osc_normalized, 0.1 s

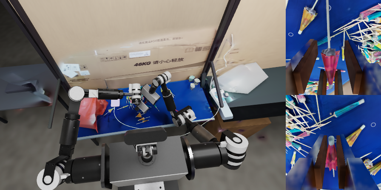R 482 -51 95, 10 22 -97, -75 -62 -22, 9. L 459 -19 85, 39 -14 -91, 75 63 23, 26. Camera -160 13 1218, 53 -3 -85, -11 -99 -3

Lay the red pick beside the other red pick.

[0.000, 0.000, 0.000, 0.000, 0.000, 0.000, 0.83, -0.023, 0.012, 0.023, 0.000, 0.000, 0.000, 0.15]
